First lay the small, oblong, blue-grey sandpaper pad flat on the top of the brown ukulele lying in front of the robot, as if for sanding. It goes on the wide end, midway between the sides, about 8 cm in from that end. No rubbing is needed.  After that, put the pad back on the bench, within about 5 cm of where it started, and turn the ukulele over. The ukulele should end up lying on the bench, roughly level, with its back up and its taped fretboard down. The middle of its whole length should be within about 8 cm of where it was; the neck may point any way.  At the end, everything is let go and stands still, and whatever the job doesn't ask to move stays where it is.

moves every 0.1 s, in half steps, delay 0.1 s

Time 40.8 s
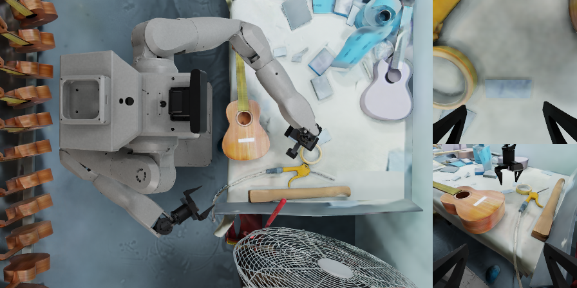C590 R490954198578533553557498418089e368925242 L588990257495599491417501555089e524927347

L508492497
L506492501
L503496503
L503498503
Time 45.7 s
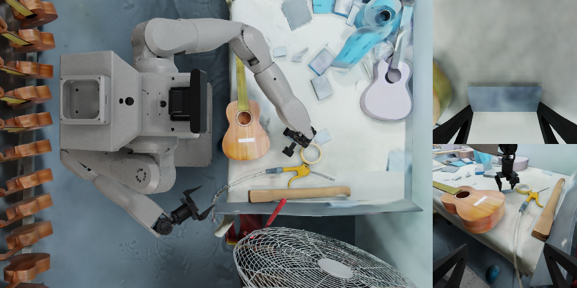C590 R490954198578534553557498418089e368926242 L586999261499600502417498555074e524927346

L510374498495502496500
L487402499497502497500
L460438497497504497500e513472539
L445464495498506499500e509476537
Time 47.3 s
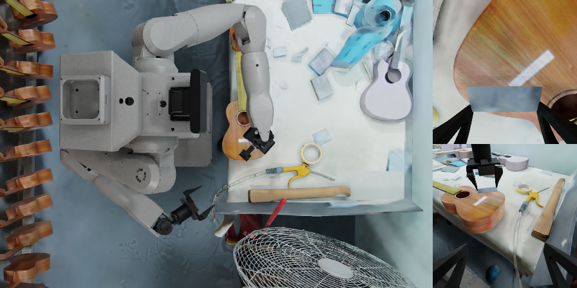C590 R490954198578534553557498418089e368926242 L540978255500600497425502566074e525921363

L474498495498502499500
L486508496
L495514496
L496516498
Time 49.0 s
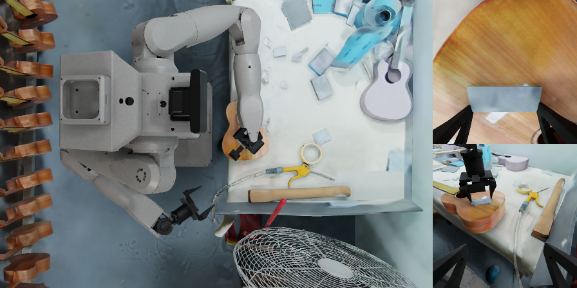C590 R490954198578534553557498418089e368926242 L532985254500600497426503567074e520927364

L503498497
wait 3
L500498500500502500516
L500496500500502500516
L500496500500500500511
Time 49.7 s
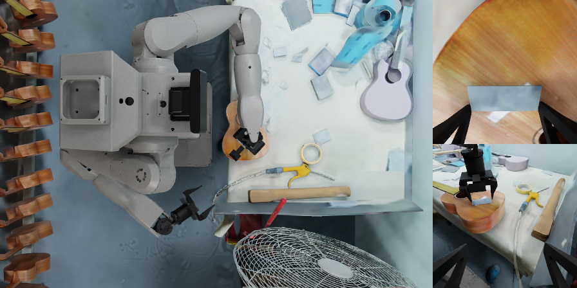C590 R490954198578534553557498418089e368926242 L532985254501600496426503567083e520926363

hold
L497480501
L497464501
L503470499
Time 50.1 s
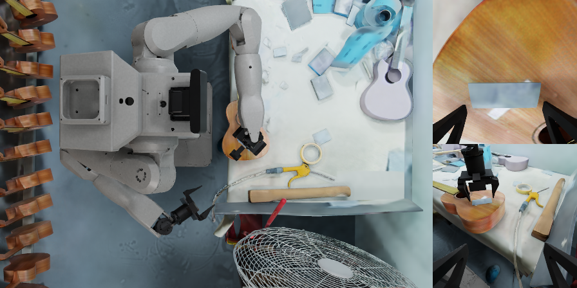C590 R490954198578534553557498418089e368926242 L533983254500600497426502567089e521926363

L503486499
L497500503
L494502504
L494504504
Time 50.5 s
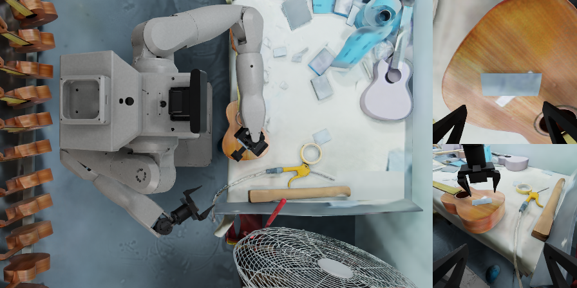C590 R490954198578534553557498418089e368926242 L534979253502600496426504567089e522924363

L497504503
L497502503
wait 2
L497514501
L497522501
L496522500
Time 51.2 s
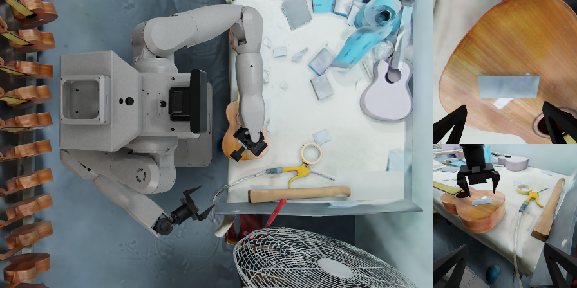C590 R490954198578534553557498418089e368926242 L533980253501600496426503567089e522925363

L499520502
L502516501
L502516501
L502510501
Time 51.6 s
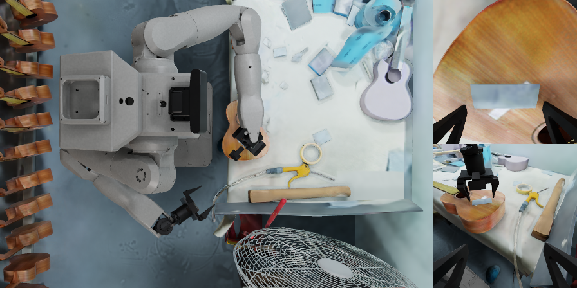C590 R490954198578534553557498418089e368926242 L532984254500600496426503567089e520926363

L504510502
L504512500
L504512500e487514500
L502510501e487512500
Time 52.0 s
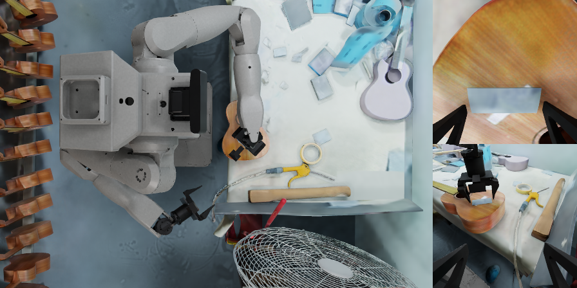C590 R490954198578534553557498418089e368926242 L532985254500600496426503567089e520927363

L502510501
L504508502
L504508502
L504508502
L502508501
L502508501
L502508501
L502508501
L502508501
L502508501
L502508501
L502508501
L503506499499500497481
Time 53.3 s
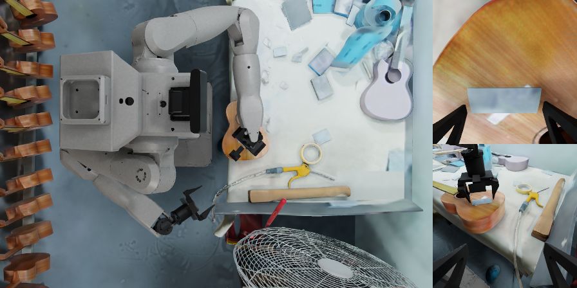C590 R490954198578534553557498418089e368926242 L532985254500600496426503567089e519928363

L502504501499500497481
L503504499499500497489
L504504500
L503504499
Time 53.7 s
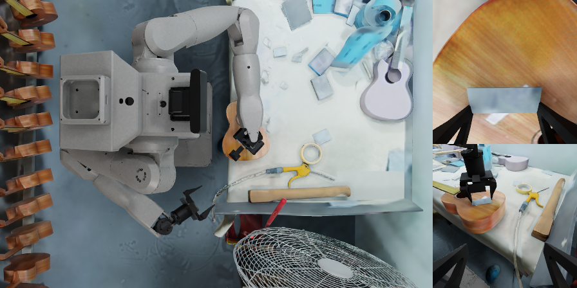C590 R490954198578534553557498418089e368926242 L532985254500600496426503567074e519928363

L504504500
L504504500499500497506
L503506499
L503504499
L503504499
L504504500
L504504500
L503504499
L504504500
L503504499
L503504499
L504504500
L521472503
L539438507
L562442513501496498500
L584458514499494497500
L577480513501496498500
L573494518504494502500e523470502
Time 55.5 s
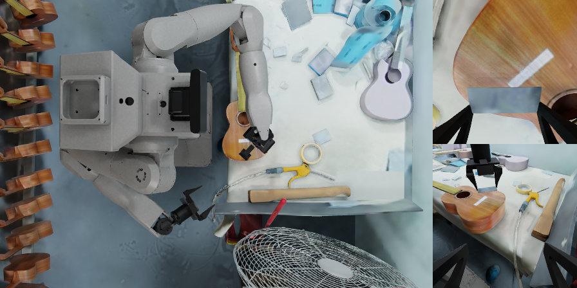C590 R490954198578534553557498418089e368926242 L544978255502600496425504566074e523923364

L574492516502494501500e526468501
L584484514
L582486513501496498500
L576492512502494501500
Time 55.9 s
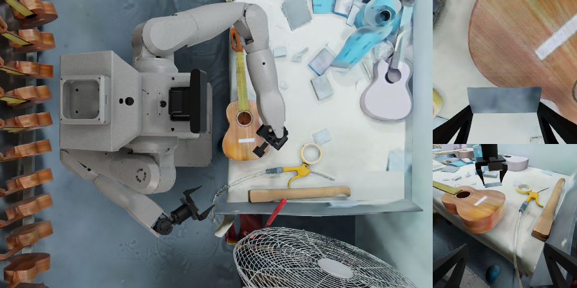C590 R490954198578534553557498418089e368926242 L558979259501600498423502563074e526919364

L576494512502494501500
L574494507500494500500
L574494505500494500500e526472486
L574496507500494500500e527470484
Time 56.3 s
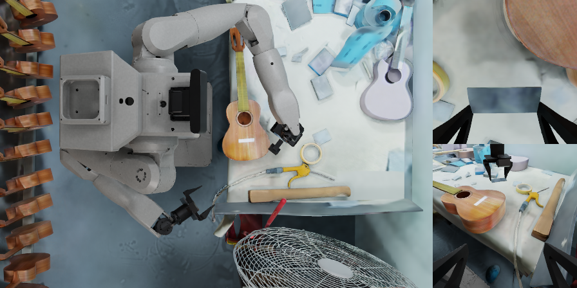C590 R490954198578534553557498418089e368926242 L572980263500600499420500560074e529917362

L573506509501494498500
L563526507
L545536503500496500500
L519548498
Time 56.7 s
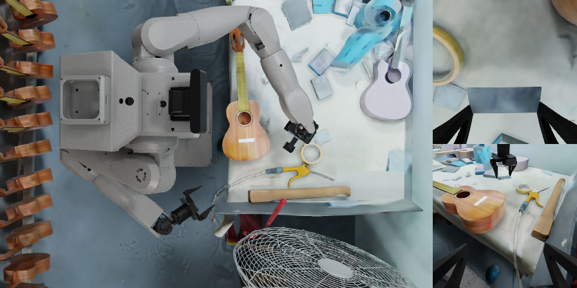C590 R490954198578534553557498418089e368926242 L587984266502600500417502556074e532915358

L503552493
L497548492
L496538494
L501526494
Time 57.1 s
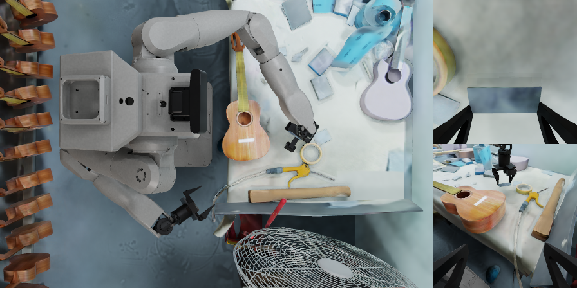C590 R490954198578534553557498418089e368926242 L588995266501600500417501555074e530918355

L501518494
L501512492
L501510494
L501510494500500500500
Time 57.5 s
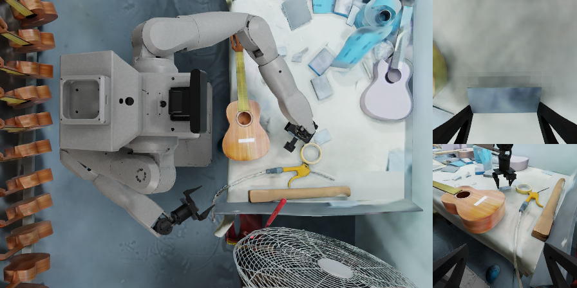C590 R490954198578534553557498418089e368926242 L589999266501600500417501555074e529920353

L501508494
L501508494
L501504494
L501500494
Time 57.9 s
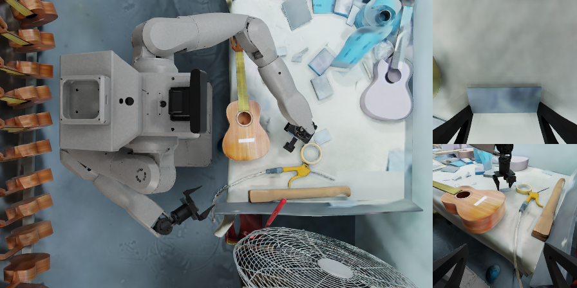C590 R490954198578534553557498418089e368926242 L589999266501600500416501555074e528921352

L501500494
L501498494
L501498494
L501498494
L501498494
L501498494
L500498496
L500498496
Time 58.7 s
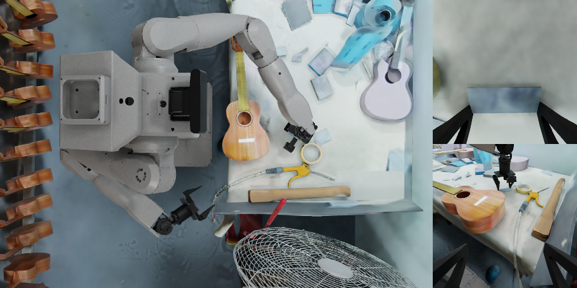C590 R490954198578534553557498418089e368926242 L589999266501600500417500555074e528921351

hold
hold
L499498497500500500516
L499498497500500500516
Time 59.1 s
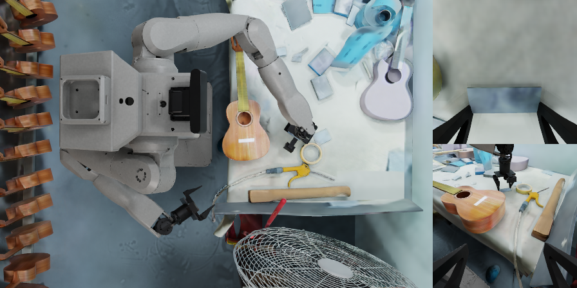C590 R490954198578534553557498418089e368926242 L589999265501600500417501555077e528921351

L497498501501500503510
L495498506
L493460510500498500500
L492422518497496497500
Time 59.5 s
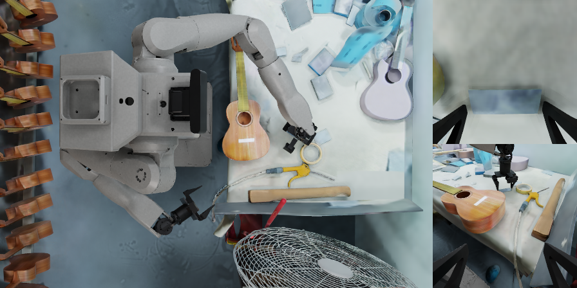C590 R490954198578534553557498418089e368926242 L588999265501600500417501555088e528921352

L482420536491494491500
L493446545490492489500
L477462560489490491500
L471478548490490493500
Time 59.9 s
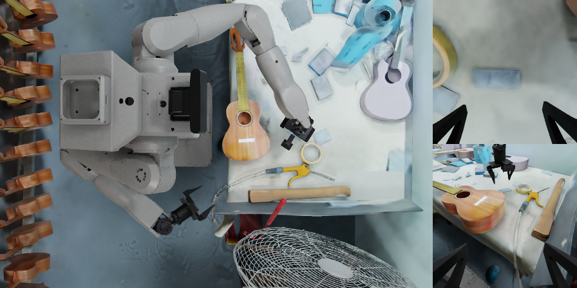C590 R490954198578534553557498418089e368926242 L585989268507600493415509552088e526919364

L460478550488490492500
L462474555485488489500
L456468559484490486500
L471484548493492492500
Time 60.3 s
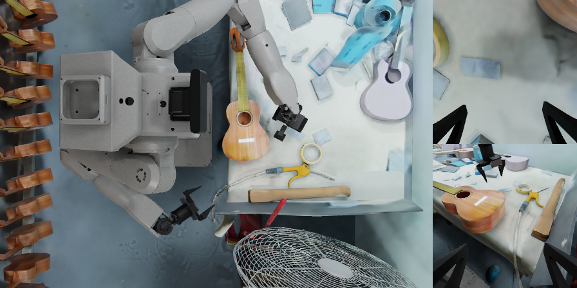C590 R490954198578534553557498418089e368926242 L576984276515598484413521545088e518920379

L470488548492492494500
L465474543485490489500e432510563
L452466557483488488500e413508579
L463494551494490495500
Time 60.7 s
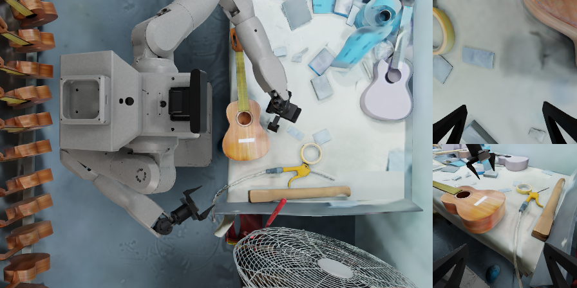C590 R490954198578534553557498418089e368926242 L570978283523594474413532538088e507921391

L461498548494492495500
L460480544487490490500
L448472556483490488500
L464494550494492495500
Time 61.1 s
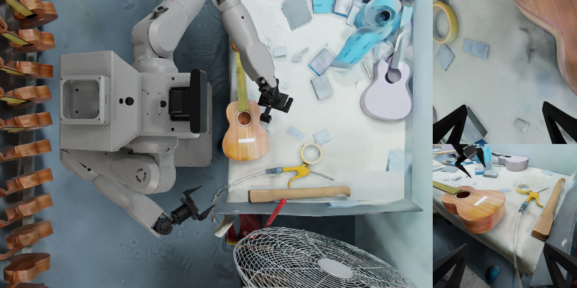C590 R490954198578534553557498418089e368926242 L562975290532589468414541529088e494921402

L460502545495494496500
L457490542489492491500
L439492551486490492500e402480556
L452508546495494498500e430486538
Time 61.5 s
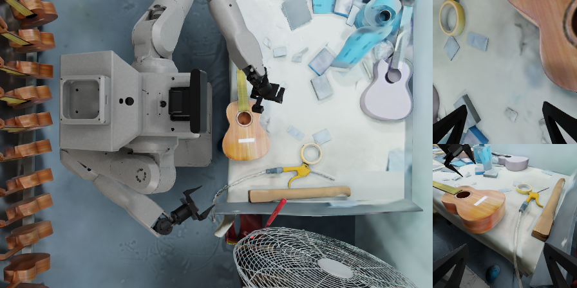C590 R490954198578534553557498418089e368926242 L555973298539584463415549520088e480918412

L452506542494494495500e430478538
L445500543488492492500
L434500553488492492500
L451508544496494498500
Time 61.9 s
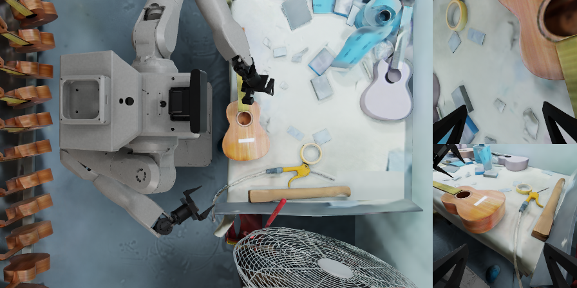C590 R490954198578534553557498418089e368926242 L546972305546578458417555512088e466914420

L452508542496494498500
L456492539489494491500
L436498550489494491500
L451512544
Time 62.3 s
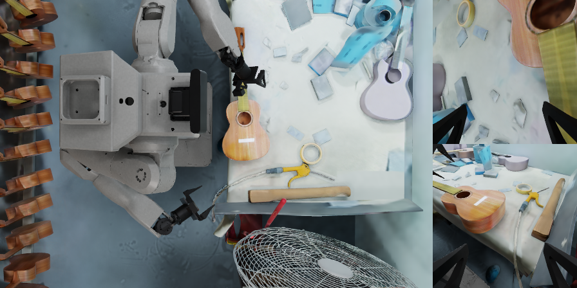C590 R490954198578534553557498418089e368926242 L538971312553571455421561503088e456905427

L455514537496494498500
L459506527491494491500
L448514533492496494500
L450520532496496500500
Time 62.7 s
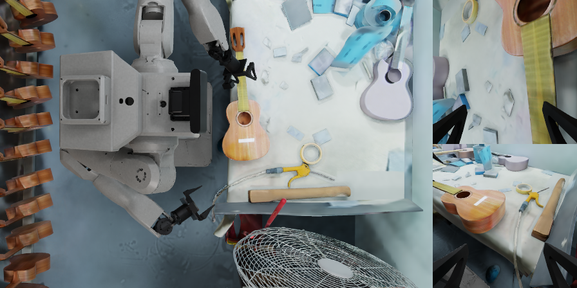C590 R490954198578534553557498418089e368926242 L529973318559566453424565496088e449895432

L469520519498496499500
L481520509499498497500
L488518503
L492518503
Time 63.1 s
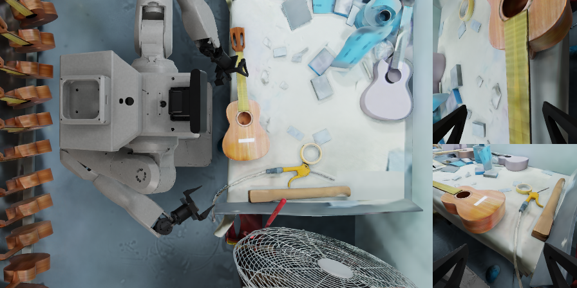C590 R490954198578534553557498418089e368926242 L522976321560564452424565493088e446891433

L495514502498500499500
L497510501
L494512504
L495512502501498498500
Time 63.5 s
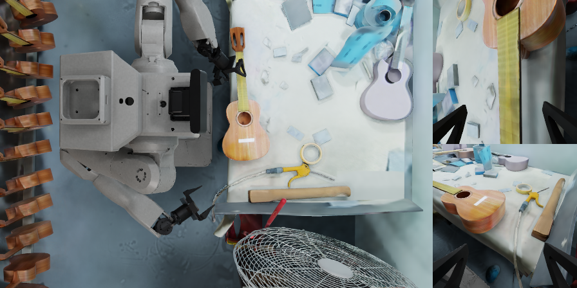C590 R490954198578534553557498418089e368926242 L520979321560564452425565492088e445892433

L497508501
L500504500
L505500502
L507500503
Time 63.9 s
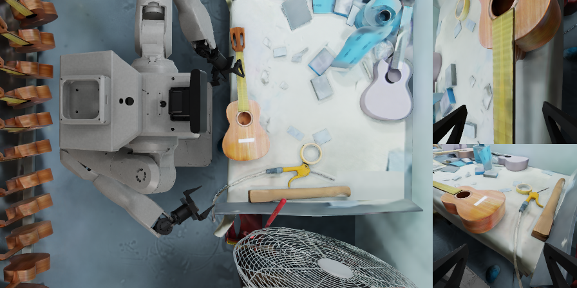C590 R490954198578534553557498418089e368926242 L518981321561563452425565491088e444893433

L507500503
L504500502
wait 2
L520518489498500499483
L534532478498500499483
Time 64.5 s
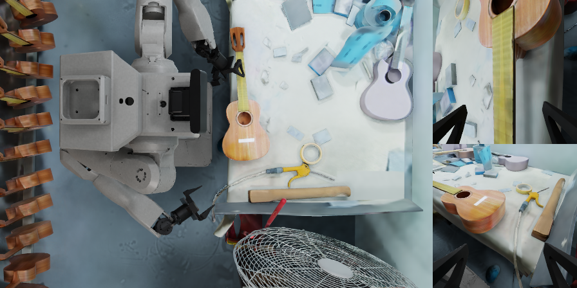C590 R490954198578534553557498418089e368926242 L519981321561563452425565491084e444894432

L533530476498500499491
L527520475
L522520481
L522518486500498500500
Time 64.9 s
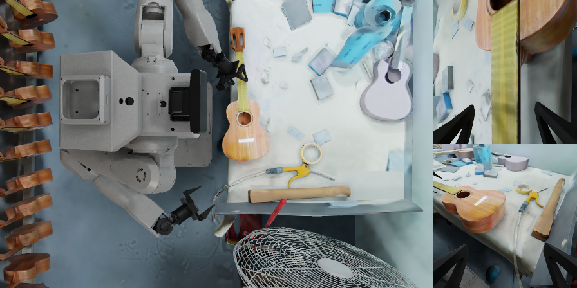C590 R490954198578534553557498418089e368926242 L525987317561563452425566491071e445903428

L517516488
L509508489
L508508493
L507510494
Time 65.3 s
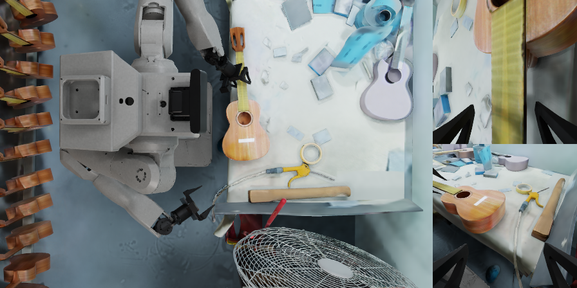C590 R490954198578534553557498418089e368926242 L528989315562563452425566490071e446908426

L508512493
L508512493
L508510493
L504506495
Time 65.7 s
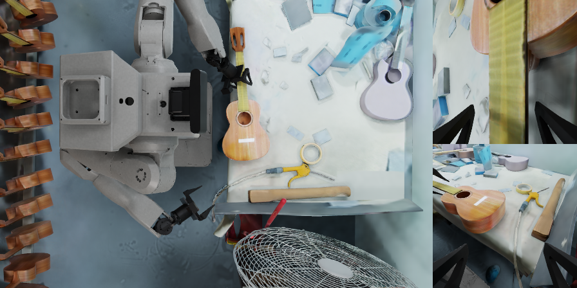C590 R490954198578534553557498418089e368926242 L530991314562563453425566490071e446910425

hold
hold
hold
L498500499500500500460
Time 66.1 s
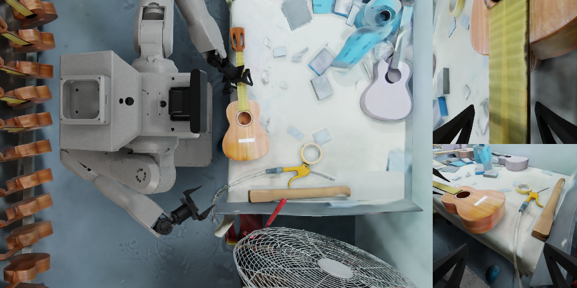C590 R490954198578534553557498418089e368926242 L530992313562563453425566490071e447911424

L500500500500500500460
L500500500500500500460
L500500500500500500464
L501498498500500500464
